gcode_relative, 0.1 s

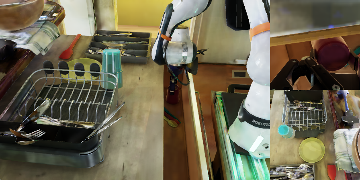R 256 -377 -151, -1 1 -100, 13 99 0, 57. Camera 339 601 636, 9 -77 -63, -99 -11 0

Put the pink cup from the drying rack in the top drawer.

G91 G1 X0.5 Y0.0 Z0.1 A0.0 B0.0 C0.0 S17.0
